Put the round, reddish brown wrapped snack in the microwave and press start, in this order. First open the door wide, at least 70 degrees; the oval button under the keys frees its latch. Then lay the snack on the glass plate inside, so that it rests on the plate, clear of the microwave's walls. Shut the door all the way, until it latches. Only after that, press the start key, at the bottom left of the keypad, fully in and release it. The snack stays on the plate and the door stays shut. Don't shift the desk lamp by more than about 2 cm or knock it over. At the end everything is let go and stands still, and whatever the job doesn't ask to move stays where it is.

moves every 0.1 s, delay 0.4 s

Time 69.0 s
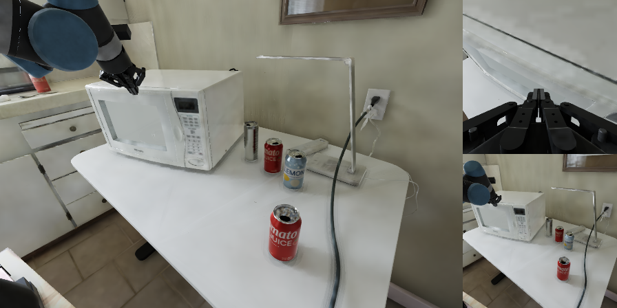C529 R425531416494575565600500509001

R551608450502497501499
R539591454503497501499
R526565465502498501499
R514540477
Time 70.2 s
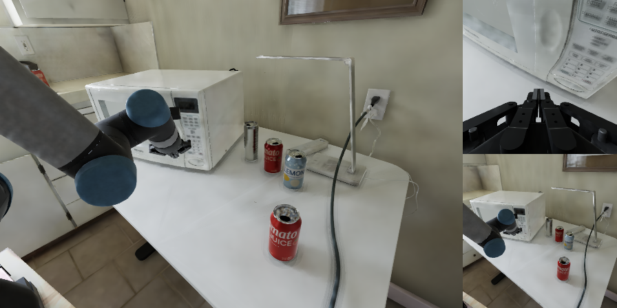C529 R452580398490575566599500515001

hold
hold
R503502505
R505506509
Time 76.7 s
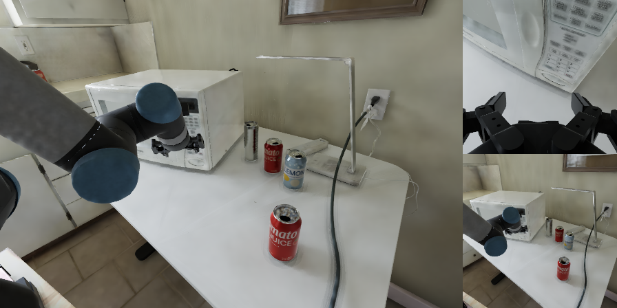C529 R459577394490575566599500515085

hold
hold
hold
hold
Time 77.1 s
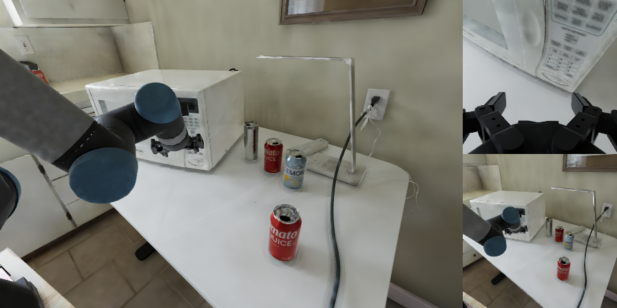C529 R459576394490574566599500515085

hold
hold
hold
hold
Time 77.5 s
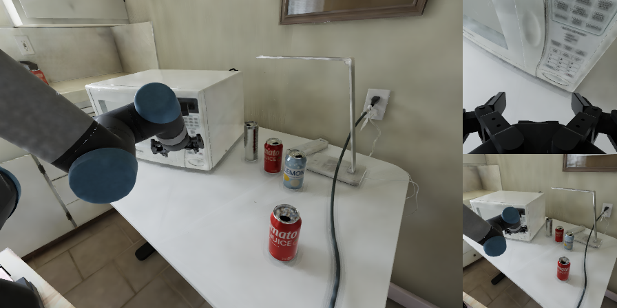C529 R459576394490574566599500515085

hold
hold
hold
hold
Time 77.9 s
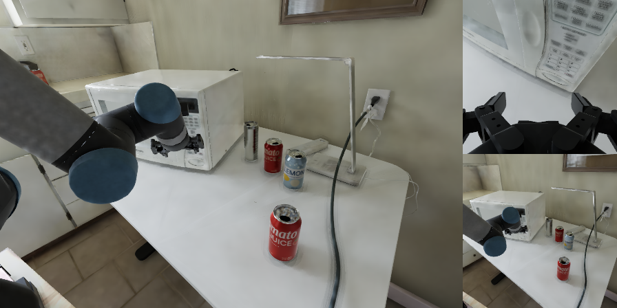C529 R459577394490574566599500515085

done
